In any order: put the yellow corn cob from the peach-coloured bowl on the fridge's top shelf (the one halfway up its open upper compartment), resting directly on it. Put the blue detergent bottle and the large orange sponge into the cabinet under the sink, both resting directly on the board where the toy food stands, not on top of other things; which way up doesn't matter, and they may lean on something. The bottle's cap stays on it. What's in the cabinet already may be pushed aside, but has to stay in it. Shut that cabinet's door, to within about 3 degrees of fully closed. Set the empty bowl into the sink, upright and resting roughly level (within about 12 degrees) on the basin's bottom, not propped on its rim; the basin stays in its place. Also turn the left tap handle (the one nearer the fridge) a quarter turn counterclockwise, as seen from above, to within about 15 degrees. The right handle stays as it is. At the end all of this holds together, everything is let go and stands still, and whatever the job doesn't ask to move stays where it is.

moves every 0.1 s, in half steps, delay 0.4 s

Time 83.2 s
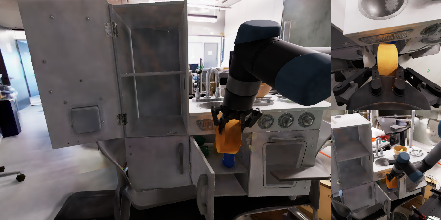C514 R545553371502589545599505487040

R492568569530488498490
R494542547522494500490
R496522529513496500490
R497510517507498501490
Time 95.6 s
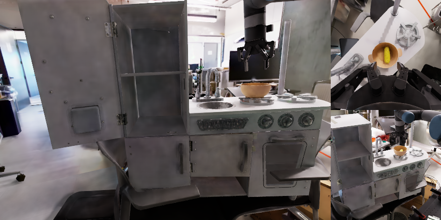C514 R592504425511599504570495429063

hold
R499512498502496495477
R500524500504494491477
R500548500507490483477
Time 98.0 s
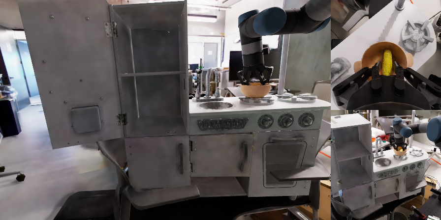C514 R595526426521597508574489433041

R500498500500500500472
R500498500500500500473
R500498500500500500473
R500498500500500500473
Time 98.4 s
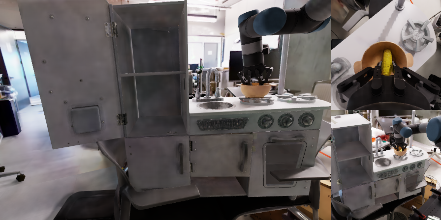C514 R595527426521597508574489433027

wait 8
R500484500
R497468499
R495432498
R492398497
R478372487504496500490
R464358478508492498490
R433362451516484496490
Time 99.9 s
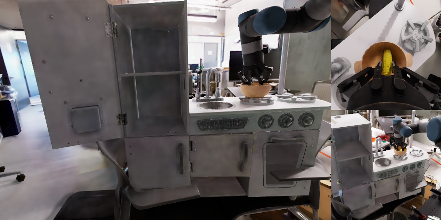C514 R595525426521597508574489433026

R404370427522474496490
R377384405529466495490
R361396390533460495490
R347410381535458494490
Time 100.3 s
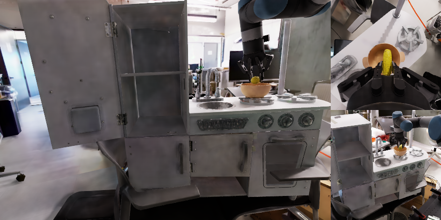C514 R593512425521597509575490434026

R340420376536456496490
R333434375538456495490
R329444375538454495490
R322458376538454495490
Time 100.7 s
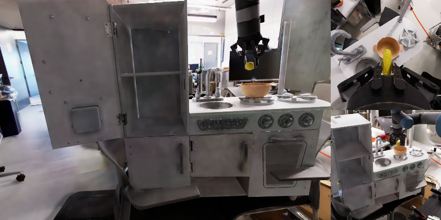C514 R580498415521595522582495443026

R321468377538454495490
R316476381538454495490
R312480386538454495490
R304486398537454493490
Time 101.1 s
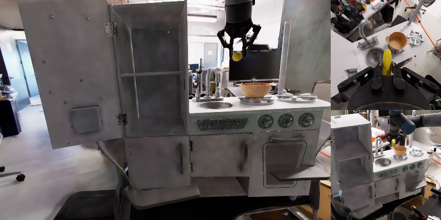C514 R560489400518590540591500459026

R299488410537454493490
R293492438537456493490
R287496463535458494490
R292502503531462496490
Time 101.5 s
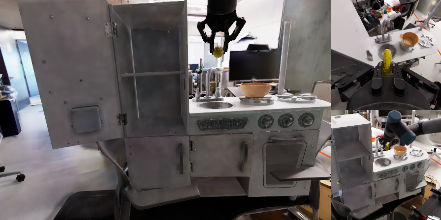C514 R538486387511582556597503477026

R298508538530464497490
R334514571523474497490
R368518594517480498490
R411518591511488499490
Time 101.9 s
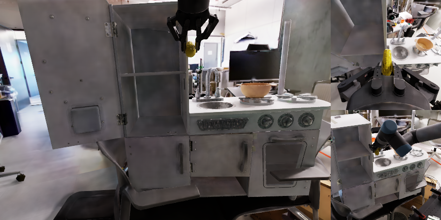C514 R514485379502573569600502496026

R443516579506494499490
R467512554
R481508534
R491506518
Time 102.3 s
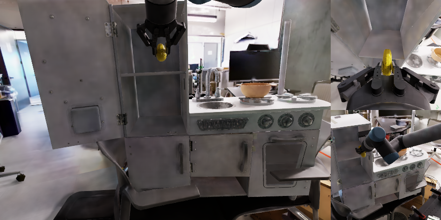C514 R493486385494565575600500508026

R496506509
R498504505
R499504503
R499504503
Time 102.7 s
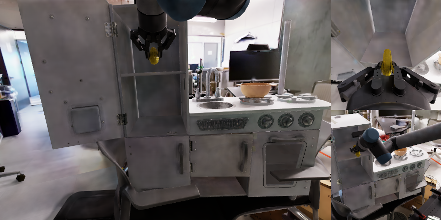C514 R488487393492564576599500510026

hold
hold
hold
hold
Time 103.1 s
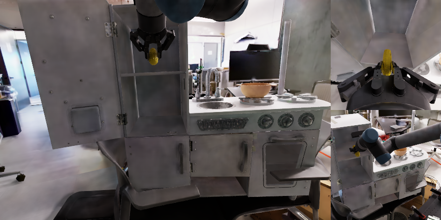C514 R487487394492564577599500510026

hold
R499504516
R499508530
R494516565
R493520593
R491520607
R490520610
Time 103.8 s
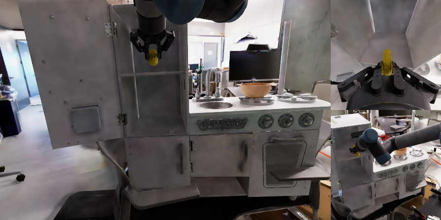C514 R487488394492564577599500510026

R491516594
R493514575
R495510549
R497508530
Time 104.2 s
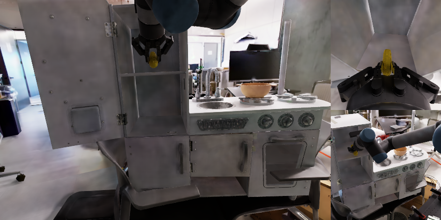C514 R486490404492564577599500510026

R499506516497500499523
R499504507497500499523
R501502502497500499523
R500502500498500501523
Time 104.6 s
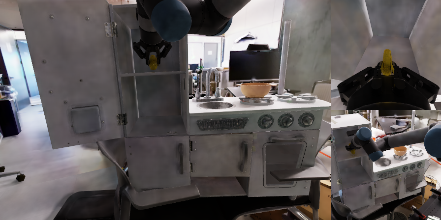C514 R485491414492564577599500510026

R500502500500500500519
hold
hold
hold
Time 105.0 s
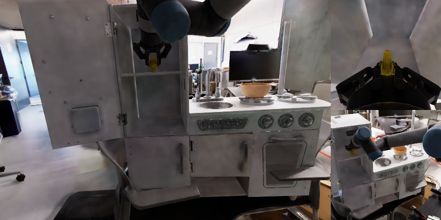C514 R485491415492564576599500510038

hold
R501498484
R503498470
R508496431
R513490395499500503500
R518480357498502510500
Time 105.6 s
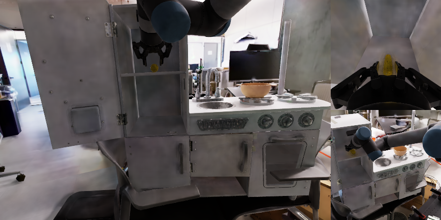C514 R485492415492564576599500510049

R525474329498504519500
R545470326495512531460
R565470329492520542460
R606478367486534556460
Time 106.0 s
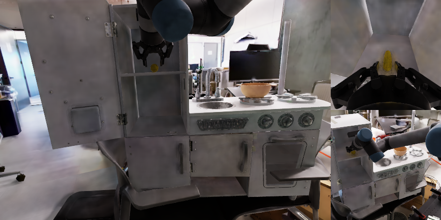C514 R486492409492564576599500510049

R641486401480546568490
R672494437477558579464
R692498460475566584478
R699504495469574591491
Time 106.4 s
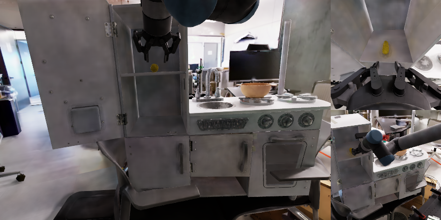C514 R491489389489565575599511505043

R698508522465580596491
R672514571461584597500
R645520613456586596500
R610524649456584591500
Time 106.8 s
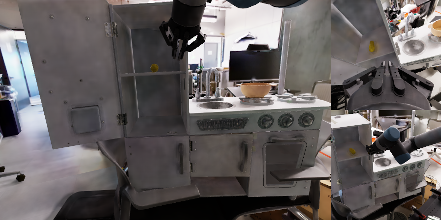C514 R510489380485568572590540482006

R583526676455580585499
R555534692456574578499
R536542699458568572499
R506558696463558561499
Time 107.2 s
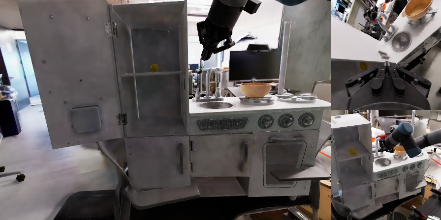C514 R531491387481572567557564448001

R482572692469548551499
R455586679477536538499
R434598669483526529499
R427596646488518521499
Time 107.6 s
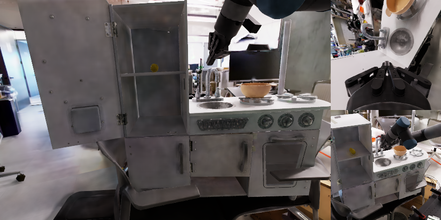C514 R539495409476576560514564424001

R424590627490512516499
R436572596495508512499
R449556572496504509499
R467536546498502505499
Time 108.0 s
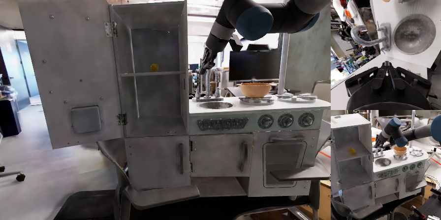C514 R535505431472578556490556418001

R479522526
R488512512
R492504506
R495502503
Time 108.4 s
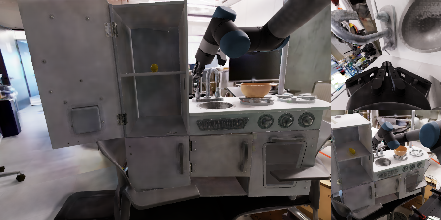C514 R528514444470578555483553417001

R496500500
hold
hold
hold
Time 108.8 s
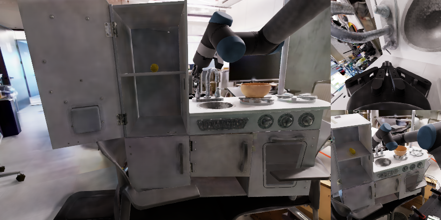C514 R526516447469577555483553417001

hold
hold
R499510507
R496522515
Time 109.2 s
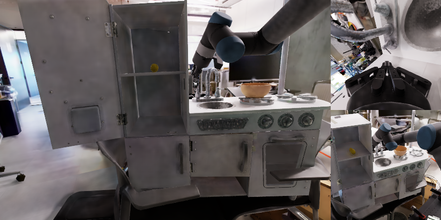C514 R526516447469577555483552417001

R494540528
R491554540
R499556530
R507554519
R519540497
R529528481
R536522469
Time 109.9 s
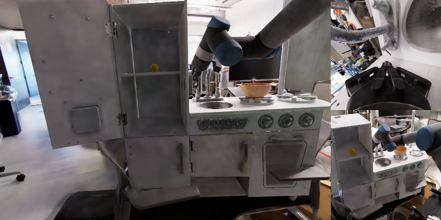C514 R525520449469578555483552416001

R542514463
R548508465
R550506471
R548502480
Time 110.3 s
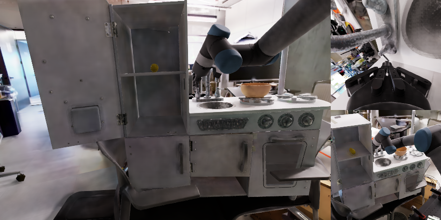C514 R526526450469578555483552416001

R547498490
R541494497
R537490502
R528490502
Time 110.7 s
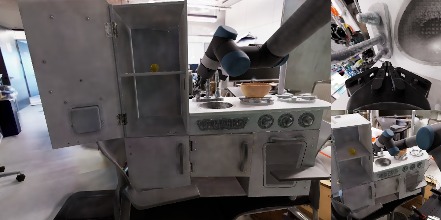C514 R531528445469578555483552416001

R520490504
R513490503
R508492503
R505492502
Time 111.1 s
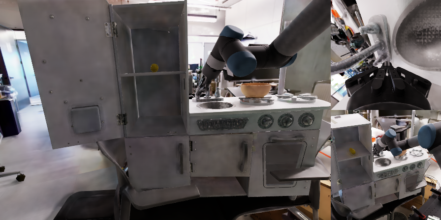C514 R536528444469578555483552416001

R505492502
R504492503
R503494501
R501496502
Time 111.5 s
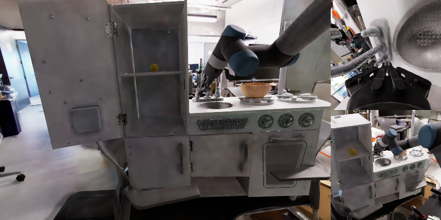C514 R537528445469578555483552416001

hold
hold
hold
hold
R503490492
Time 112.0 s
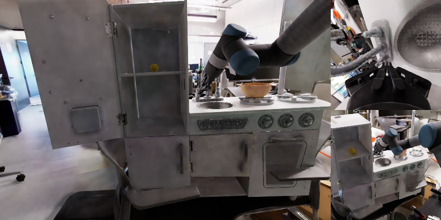C514 R538527445469577555483552417001

R507480483
R519454462496502497540
R531434442494502496540
R565418423483504488540
R593408409473504482540
R620408400464506473529
R640410395458508469514
